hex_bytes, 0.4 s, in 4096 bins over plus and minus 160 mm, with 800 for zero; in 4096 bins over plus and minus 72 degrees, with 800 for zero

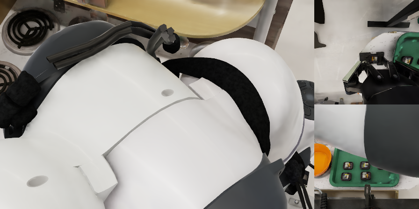R 202 935 327, -1 100 -1, -96 -1 29, 54. Camera 954, 0 88 48, 100 0 0

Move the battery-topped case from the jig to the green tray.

8027FC7FD800800800619
